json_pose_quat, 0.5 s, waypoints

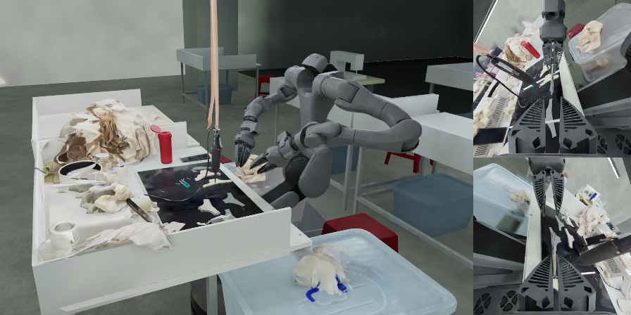R 323 -81 102, 46 65 -60, 82 -7 56, 10. L 301 66 133, 43 -66 -62, -82 1 -58, 37. Camera 958 1626 803, -32 -88 -34, -94 34 0
{"right": {"position": [0.323, -0.081, 0.102], "rotation": [0.038, -0.580, -0.682, -0.444], "gripper": 0.010}, "left": {"position": [0.301, 0.066, 0.133], "rotation": [0.038, 0.552, -0.709, 0.437], "gripper": 0.037}}

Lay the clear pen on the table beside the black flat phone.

{"right": {"position": [0.316, -0.146, 0.098], "rotation": [0.041, -0.617, -0.648, -0.445], "gripper": 0.002}, "left": {"position": [0.289, 0.106, 0.155], "rotation": [0.043, 0.554, -0.707, 0.437], "gripper": 0.040}}
